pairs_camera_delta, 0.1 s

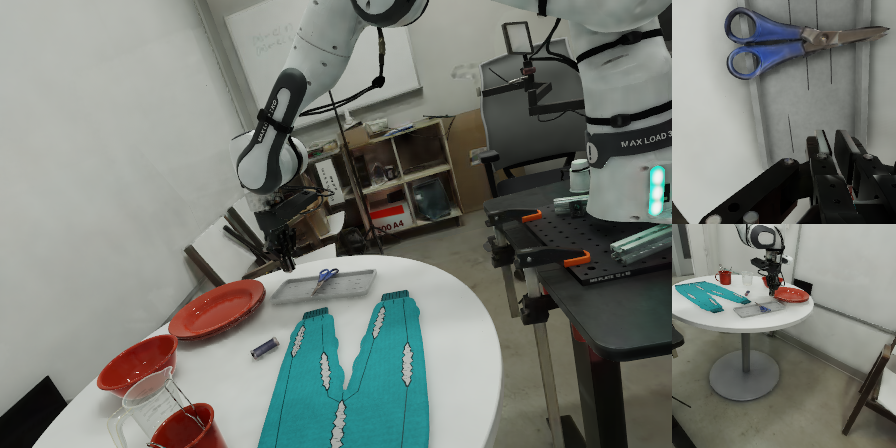R -120 109 998, 28 92 28, -43 38 -82, 12. Camera 439, -30 -90 -30

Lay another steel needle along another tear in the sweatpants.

position x=-6 y=+4 z=+23 rotation rx=-1.0 ry=-5.7 rz=-3.0 grip=+1
